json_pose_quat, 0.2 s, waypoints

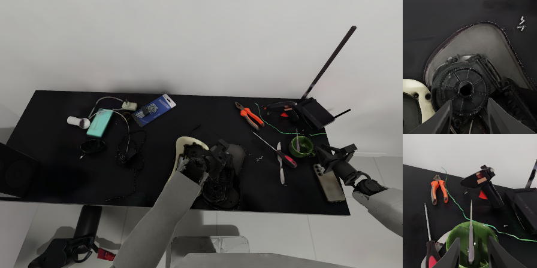R 489 -423 161, 90 33 -29, 35 -94 0, 27. L 458 -11 110, 46 -45 -77, -69 -72 1, 37. Base. Camera 161 61 893, 47 0 -88, 0 -100 0
{"right": {"position": [0.489, -0.423, 0.161], "rotation": [0.106, -0.789, -0.140, -0.588], "gripper": 0.027}, "left": {"position": [0.458, -0.011, 0.110], "rotation": [0.130, 0.874, -0.348, 0.314], "gripper": 0.037}, "base": [0.000, 0.000, 0.000]}

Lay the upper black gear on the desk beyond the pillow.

{"right": {"gripper": 0.028}, "left": {"position": [0.458, -0.015, 0.106], "rotation": [0.135, 0.871, -0.354, 0.313], "gripper": 0.038}}
